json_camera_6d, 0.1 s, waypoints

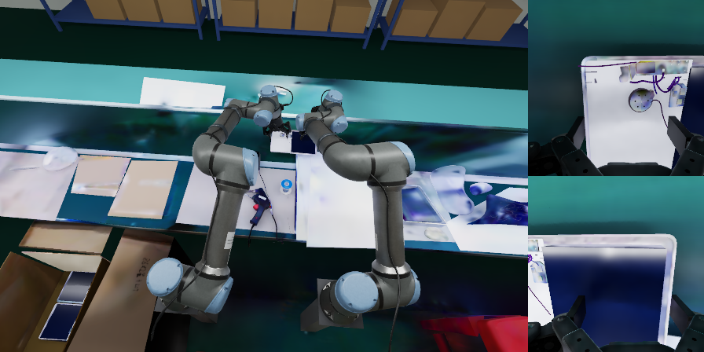R 246 -192 1412, -24 54 81, 97 20 15, 88. L 83 -208 1415, 20 58 79, 98 -6 -21, 87. Camera 1079, 2 -57 -82
{"right": {"position": [0.246, -0.192, 1.412], "rotation": [0.081, -0.816, 0.572, 0.967, 0.204, 0.154], "gripper": 0.088}, "left": {"position": [0.083, -0.208, 1.415], "rotation": [0.078, -0.816, 0.573, 0.976, -0.055, -0.211], "gripper": 0.087}}

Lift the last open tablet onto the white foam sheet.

{"right": {"position": [0.254, -0.186, 1.403], "rotation": [0.062, -0.816, 0.575, 0.969, 0.188, 0.163], "gripper": 0.088}, "left": {"position": [0.095, -0.200, 1.408], "rotation": [0.060, -0.818, 0.571, 0.978, -0.068, -0.199], "gripper": 0.088}}
